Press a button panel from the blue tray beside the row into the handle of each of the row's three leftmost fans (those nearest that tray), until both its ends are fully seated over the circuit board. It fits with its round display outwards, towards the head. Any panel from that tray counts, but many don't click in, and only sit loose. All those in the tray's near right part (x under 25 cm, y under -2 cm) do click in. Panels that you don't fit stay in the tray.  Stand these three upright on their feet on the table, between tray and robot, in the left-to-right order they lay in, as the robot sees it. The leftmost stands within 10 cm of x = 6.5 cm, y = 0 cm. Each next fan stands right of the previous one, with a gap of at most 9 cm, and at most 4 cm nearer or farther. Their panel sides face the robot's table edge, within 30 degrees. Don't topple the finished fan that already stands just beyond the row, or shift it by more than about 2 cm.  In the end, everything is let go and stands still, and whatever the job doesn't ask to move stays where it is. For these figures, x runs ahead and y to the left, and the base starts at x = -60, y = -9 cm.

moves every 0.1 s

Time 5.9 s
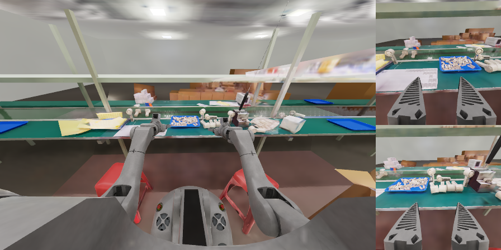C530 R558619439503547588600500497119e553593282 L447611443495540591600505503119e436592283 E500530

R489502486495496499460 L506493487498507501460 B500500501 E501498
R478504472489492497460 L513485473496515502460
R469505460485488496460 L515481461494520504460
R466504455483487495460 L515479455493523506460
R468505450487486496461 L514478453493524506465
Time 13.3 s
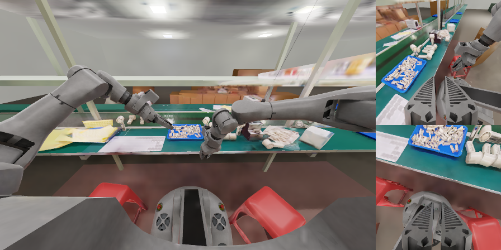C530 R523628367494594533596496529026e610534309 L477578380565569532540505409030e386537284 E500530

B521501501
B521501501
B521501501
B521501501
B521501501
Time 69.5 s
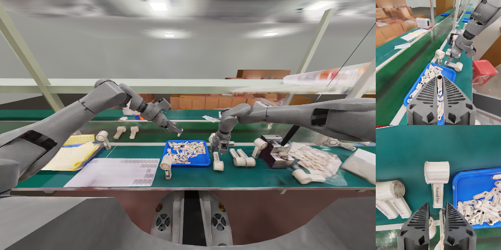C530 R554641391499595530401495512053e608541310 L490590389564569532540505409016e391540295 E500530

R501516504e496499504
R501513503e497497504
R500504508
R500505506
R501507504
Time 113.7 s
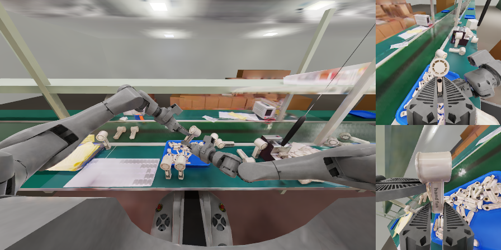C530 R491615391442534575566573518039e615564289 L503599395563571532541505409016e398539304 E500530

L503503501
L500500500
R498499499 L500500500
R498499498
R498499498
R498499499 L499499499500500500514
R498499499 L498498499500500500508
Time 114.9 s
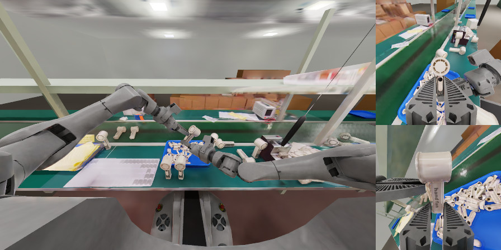C530 R491615391442533574566573520039e615564289 L500598395562572533541506409022e397538304 E500530

R502503500 L488500494
R502502500 L494502495500500499477
L500499497500501499477
L503498498500501499495
L502497499
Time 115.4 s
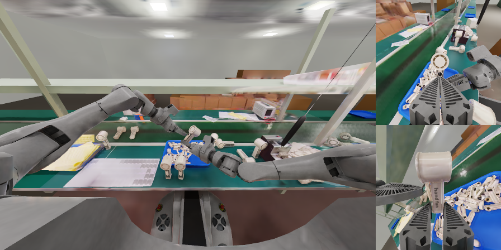C530 R491615391442533575566573519039e615564289 L498599393562572532541505409000e395538301 E500530

L502496500
L502496500
L504499501
L505502502
L506505502
L507507502
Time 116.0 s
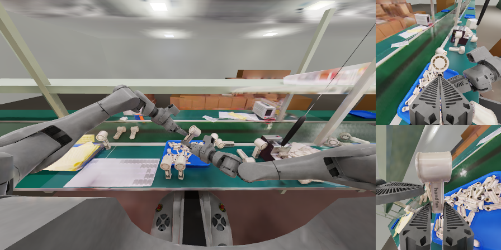C530 R491615391442533575566573519039e615564289 L499600394563571532541505409000e396538302 E500530

L506507503
L505507503
L502504502
L500502501e499497500
L495496499
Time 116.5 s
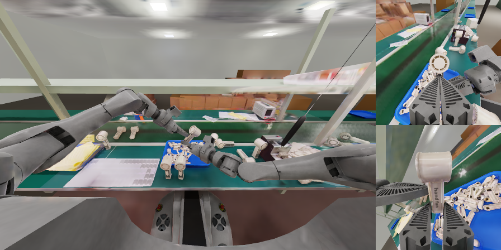C530 R491615391442533575566573519039e615564289 L501602394562571532541505409000e397539303 E500530

L490488497
L493491498
L497498498
L499500498
hold
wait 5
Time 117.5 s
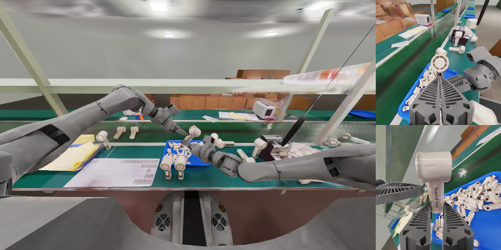C530 R491615391442533575566573519039e615564289 L499599394562571532541505409000e395537302 E500530

hold
L494493497
L488486495
R504503493504494497490 L480479493500500500530
R508506485508487494490 L475475490500500500530
R515512480511483490490 L469471488501500499520
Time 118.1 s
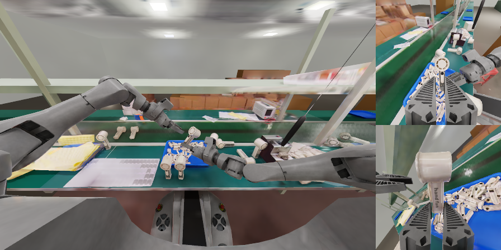C530 R492616386434530569566567533039e618561286 L490589389563571532540505409027e390532296 E500530

R518512478514481489490 L467470486
R519513478514480489490 L470474488
R520514478514480489490 L475477490500500499500
R519514478514480489490 L486486496
R519514478514480488490 L495496501
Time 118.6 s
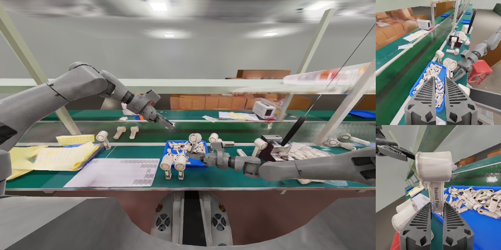C530 R499623371417528548556542572039e624555282 L479578384564570532541504409029e384525287 E500530

R519514478514479489490
R519514478514479489490
R519515477514480489490
R517512477515479489490
R513515480513481491490
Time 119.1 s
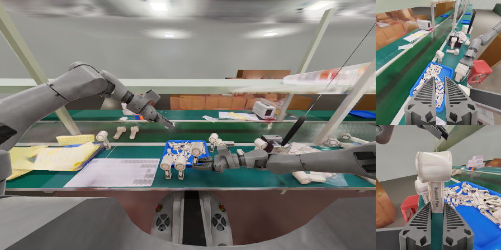C530 R508631356409537521527513595039e624553283 L479578384564570532541504409029e384525287 E500530

R508517483511484493490
R501522487508490495490
R495525491504495497490
R491527492501498499490
R490527494
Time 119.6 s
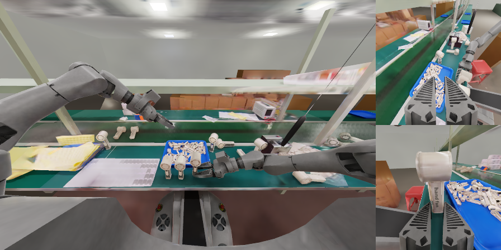C530 R508642351410541513515502599039e620557287 L479578385565570532540504409029e384525287 E500530

R493517496
R497506497
hold
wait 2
R500503500
R501506500
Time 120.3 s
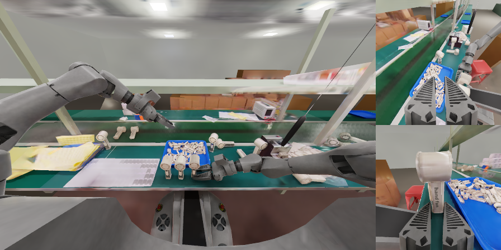C530 R507646351410541513515502599039e618560287 L479578385565570532540504409029e384525287 E500530

R501507499
R500505499
R500504500
R500503500
R499503500
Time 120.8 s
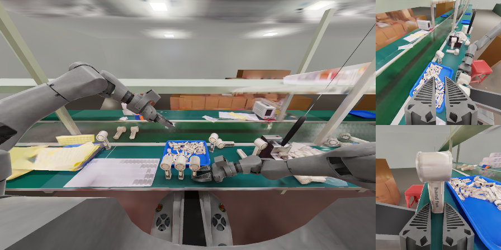C530 R507648350409540513515502599039e618561288 L479578385565570532540504409029e384525287 E500530

R500500500
hold
hold
hold
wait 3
R500500501500500500518
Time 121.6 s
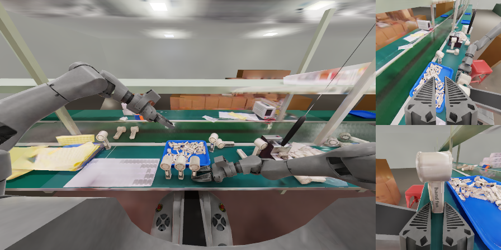C530 R507648350409540513515502599039e618561288 L479578385565570532540504409029e384525287 E500530

R500500501500500500518
R500500501500500500516
R501501502501501500505
R501500502
R500500500
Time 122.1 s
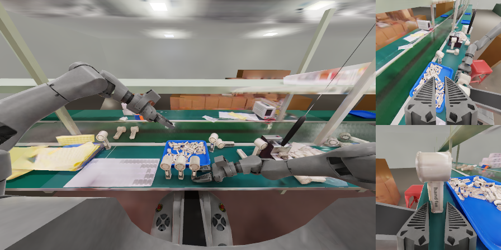C530 R507648351410540514516502599054e618561287 L479578385565570532540504409029e384525287 E500530

hold
hold
R506497498
R513494498
R519491498
R522489498
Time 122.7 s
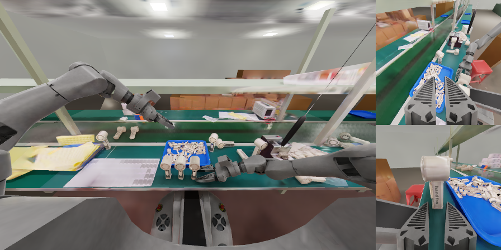C530 R513646350410541513515501599055e620559285 L479578385565570532540504409029e384525287 E500530

R526484498
R528479499
R526474501
R524473500
R514484501
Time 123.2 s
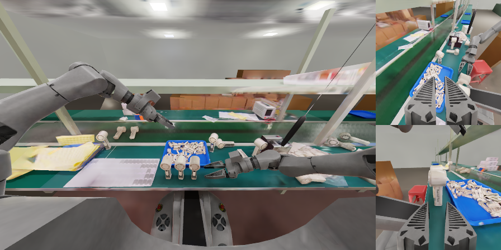C530 R525636348409540513515501599055e626553280 L479578385565570532540504409029e384525287 E500530

R505495502
R501499500
hold
hold
hold
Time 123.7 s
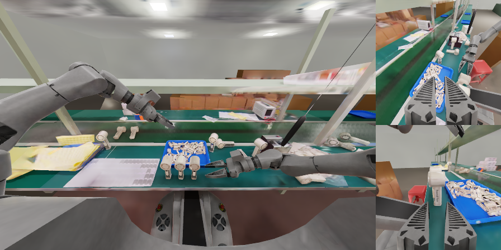C530 R525635349410540514515501599055e626552279 L479578385565570532540504409029e384525287 E500530

hold
hold
hold
hold
hold
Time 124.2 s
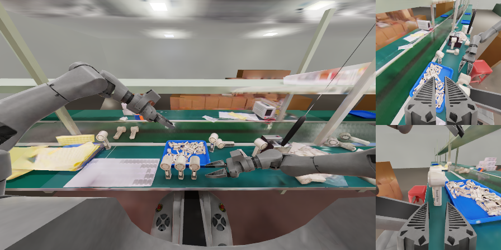C530 R525635349409540514515501599055e626552279 L479578385565570532540504409029e384525287 E500530

hold
hold
hold
hold
hold
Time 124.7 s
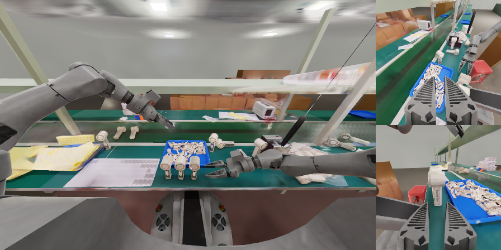C530 R525635349409540514515501599055e626552279 L479578385565570532540504409029e384525287 E500530

hold
hold
hold
hold
hold
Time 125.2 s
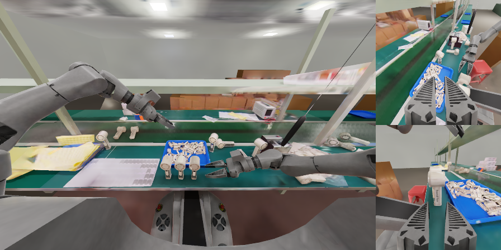C530 R525635349409540514515501599055e626552279 L479578385565570532540504409029e384525287 E500530

done
